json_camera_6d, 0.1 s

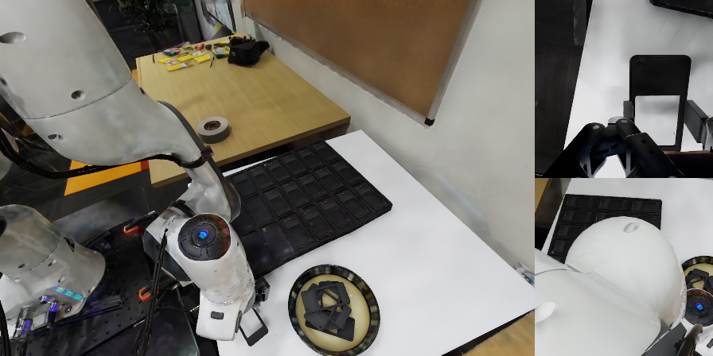R -49 315 592, 10 70 71, 82 -47 34, 51. Camera 696, -10 -69 -71
{"arm": {"position": [-0.049, 0.315, 0.592], "rotation": [-0.570, -0.548, 0.613, 0.816, -0.465, 0.343], "gripper": 0.051}}

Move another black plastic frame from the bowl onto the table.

{"arm": {"position": [-0.049, 0.336, 0.613], "rotation": [-0.474, -0.598, 0.646, 0.875, -0.398, 0.274], "gripper": 0.036}}
